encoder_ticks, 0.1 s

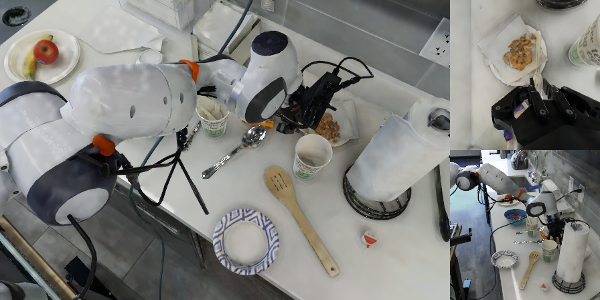R joints -12 49 -2 -77 -13 144 -102, 786 -216 34, 26 -23 -94, -96 -17 -22, 24. Camera 269 -390 862, 35 30 -89, 64 -77 0
1906,2610,2031,1171,1897,3684,886,24

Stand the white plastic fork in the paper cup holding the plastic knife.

1910,2612,2024,1172,1894,3687,891,0
